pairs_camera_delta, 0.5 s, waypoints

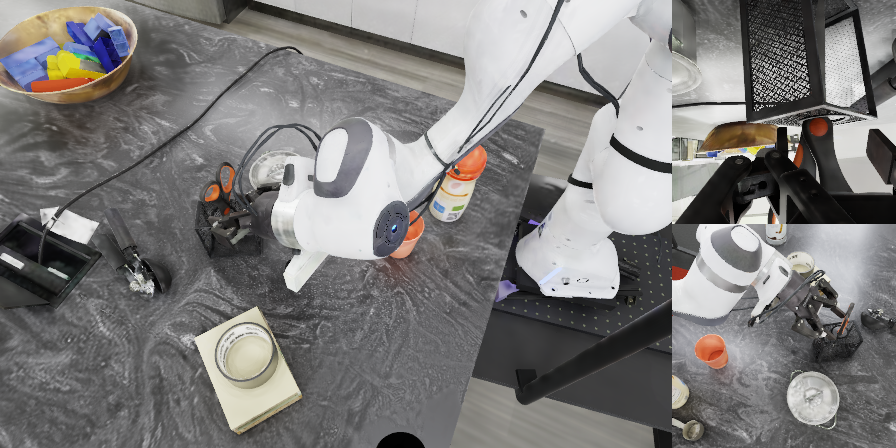R -187 -23 737, -74 -9 67, -56 64 -53, 60. Camera 737, 0 -54 -84

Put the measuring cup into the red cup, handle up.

position x=+18 y=+6 z=-9 rotation rx=+0.2 ry=+0.1 rz=-0.1 grip=-1
